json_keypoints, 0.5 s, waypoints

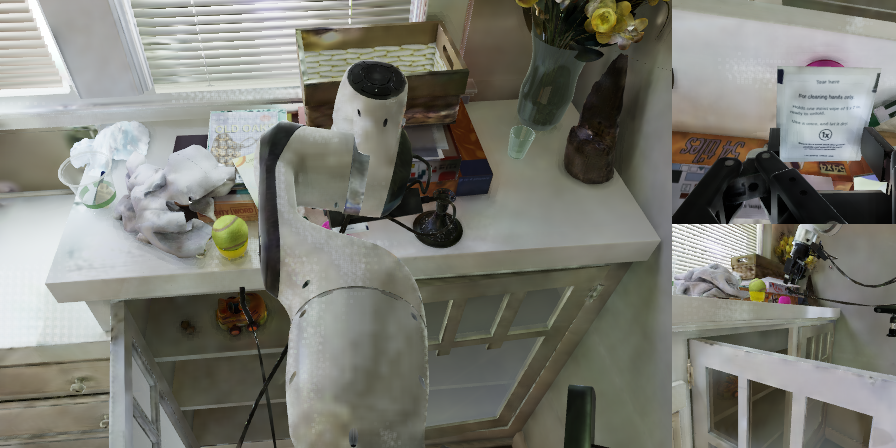R 692 -226 95, 33 -1 -94, 7 100 2, 62. Camera 93 -17 757, 63 -21 -74, -31 -95 0
{"arm": {"points": [652.7, -225.2, 208.3, 689.3, -267.1, 94.4, 695.0, -185.2, 95.6]}}

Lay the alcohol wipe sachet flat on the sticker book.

{"arm": {"points": [744.6, -147.9, 228.3, 795.8, -167.2, 119.4, 795.0, -125.3, 119.7]}}
